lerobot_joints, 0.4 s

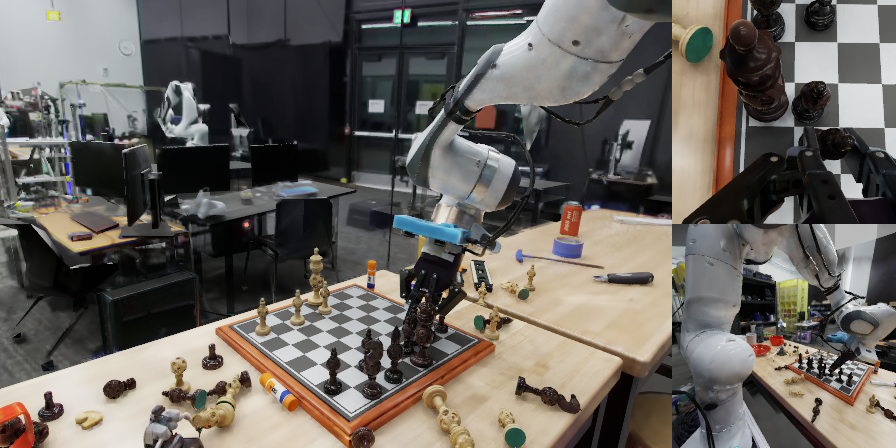R joints 9 9 -34 -130 37 119 41, 466 -108 62, 0 50 -86, 100 0 0, 21. Camera 58 465 412, 72 -65 -24, -67 -74 3
{"j1.pos": 9.2, "j2.pos": 9.2, "j3.pos": -34.4, "j4.pos": -129.9, "j5.pos": 37.2, "j6.pos": 119.1, "j7.pos": 40.8, "grip.pos": 25}

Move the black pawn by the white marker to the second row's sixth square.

{"j1.pos": 9.1, "j2.pos": 8.8, "j3.pos": -34.4, "j4.pos": -130.0, "j5.pos": 37.1, "j6.pos": 119.1, "j7.pos": 40.9, "grip.pos": 0}
